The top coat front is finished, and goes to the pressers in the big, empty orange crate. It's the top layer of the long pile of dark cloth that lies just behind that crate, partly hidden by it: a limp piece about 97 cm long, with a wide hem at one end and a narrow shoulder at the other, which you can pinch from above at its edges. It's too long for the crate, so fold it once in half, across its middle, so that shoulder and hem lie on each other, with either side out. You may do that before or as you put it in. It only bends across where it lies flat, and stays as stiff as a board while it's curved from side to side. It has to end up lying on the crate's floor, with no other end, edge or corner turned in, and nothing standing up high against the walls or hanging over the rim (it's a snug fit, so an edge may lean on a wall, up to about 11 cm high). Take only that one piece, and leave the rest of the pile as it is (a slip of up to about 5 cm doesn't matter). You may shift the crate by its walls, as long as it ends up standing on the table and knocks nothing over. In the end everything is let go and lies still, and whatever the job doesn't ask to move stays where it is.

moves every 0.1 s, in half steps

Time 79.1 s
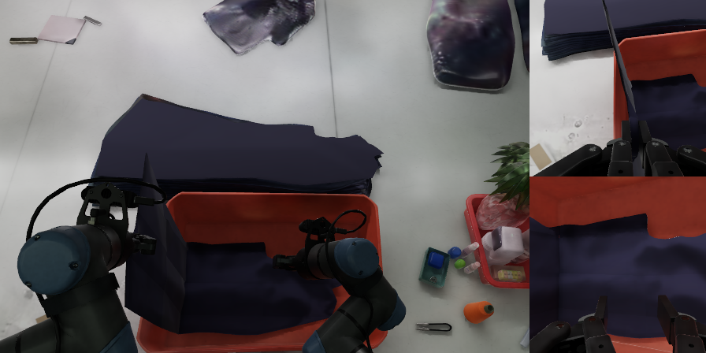C562 R515757322459589520591542499051 L437690317498591541599507490009

R614430491507500488528
R614430491507502488515
R614430491505502488527
R614430491507502488515
R572456495506500492514
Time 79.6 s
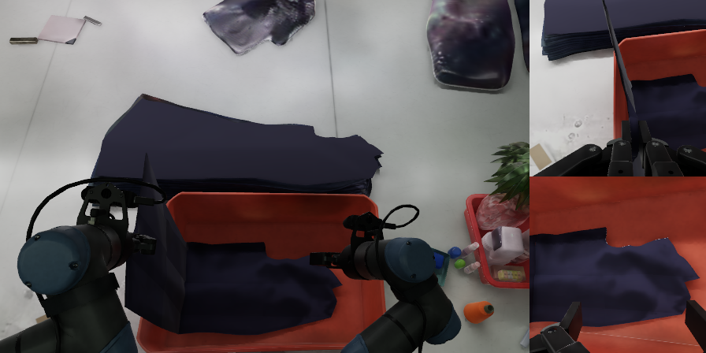C562 R540742320468591525594533500087 L437690317498591541599507490009

R530482499
hold
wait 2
R512498497 L510500500500502500491
R524494497500502498500 L522502499
R534492496 L530502499
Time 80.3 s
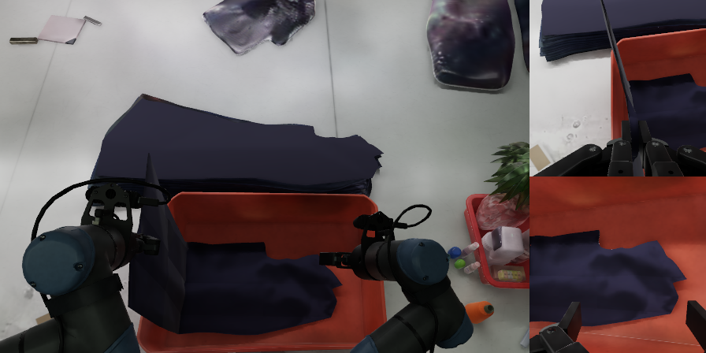C562 R544740320470592526595532500087 L439690317498591541599507489009

R534492496502502496500 L532502498500502500491
R534492498 L530500499
R532492496502500496500 L530502499
R534494496 L530502501498502500491
R532492496500500496500 L532504500
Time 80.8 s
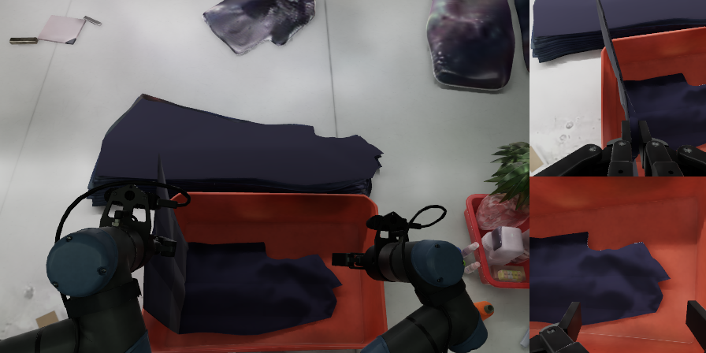C562 R552738319472592527596529500087 L447690316499592540599507487009

R522494499 L520502501
R522496497502500498500 L520502499
R526498497502500498500 L522504499
R534498496 L530506499498502500491
R534498496502500496500 L528506501
